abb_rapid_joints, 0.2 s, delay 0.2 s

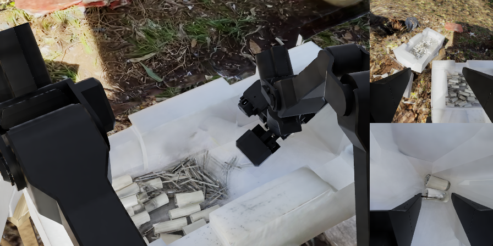R joints -19 123 65 -3 13 -31, 419 -334 27, 37 -37 -85, 7 -90 42, 49. L joints 0 69 75 -45 0 -1, 350 154 364, 77 1 -64, 2 -100 1, 86. Camera -127 209 850, 59 -35 -73, -51 -86 0
T_ROB_R: MoveAbsJ [-18.6,122.8,64.8,-3.4,13.5,-30.9], vmax, fine, tool0;
T_ROB_R: g_MoveTo 48.7;
T_ROB_L: MoveAbsJ [0.4,69.5,74.6,-44.8,-0.1,-0.6], vmax, fine, tool0;
T_ROB_L: g_MoveTo 86.0;

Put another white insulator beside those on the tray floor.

T_ROB_R: MoveAbsJ [-18.3,120.0,64.6,-6.1,13.7,-30.7], vmax, fine, tool0;
T_ROB_R: g_MoveTo 50.7;
